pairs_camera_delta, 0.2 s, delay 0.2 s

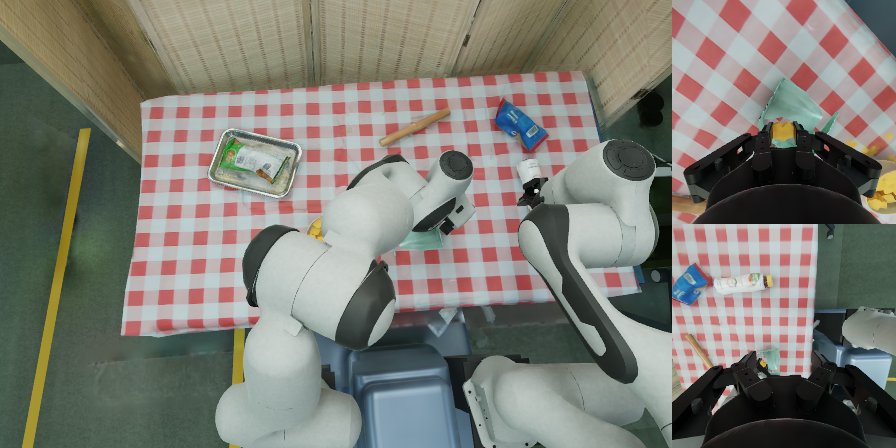R 398 2 909, -1 27 96, 6 96 -27, 85. L 239 -15 1165, 1 31 95, -73 66 -21, 31. Camera 1175, 0 -29 -96

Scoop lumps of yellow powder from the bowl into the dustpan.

L: position x=+1 y=-11 z=-12 rotation rx=+1.3 ry=-0.6 rz=+0.2 grip=+1
